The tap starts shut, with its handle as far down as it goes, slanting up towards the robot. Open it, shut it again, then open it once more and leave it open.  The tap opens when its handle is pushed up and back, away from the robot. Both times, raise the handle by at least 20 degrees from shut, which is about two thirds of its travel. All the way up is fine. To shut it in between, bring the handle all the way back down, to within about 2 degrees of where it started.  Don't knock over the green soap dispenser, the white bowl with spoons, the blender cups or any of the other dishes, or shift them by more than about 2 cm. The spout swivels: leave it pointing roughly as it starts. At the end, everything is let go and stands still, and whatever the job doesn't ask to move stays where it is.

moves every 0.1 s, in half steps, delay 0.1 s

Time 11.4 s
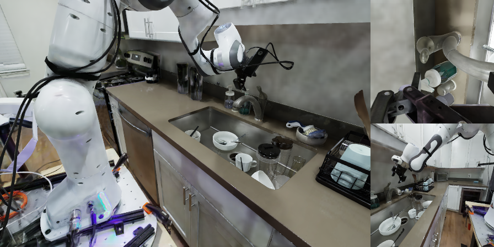C528 R580567478553575540440567455088e471477381

hold
R513504513502500499460
R528510525501500497460
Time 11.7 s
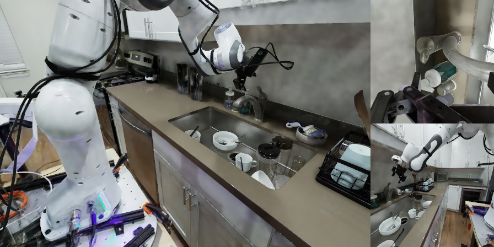C528 R581567478553575541441567455085e471477381

R551520543502500496460
R567528557502502496468
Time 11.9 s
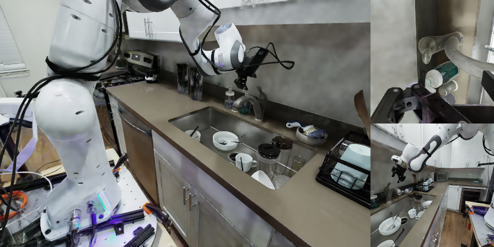C528 R583567480554574541441567455065e473479382

R575534566502502496478
R578536571502502496487
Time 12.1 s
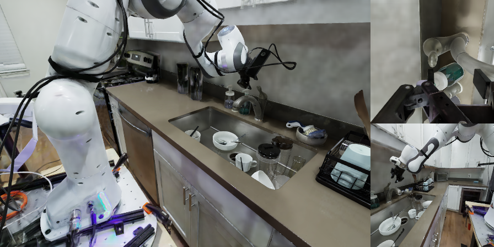C528 R588569484554573542442569457046e477484384

R570544562
R562548553
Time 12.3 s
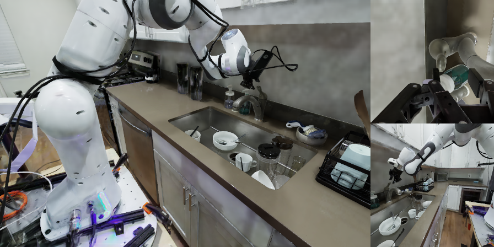C528 R594573489555572543443570457043e481491387

R547544541
R535536532
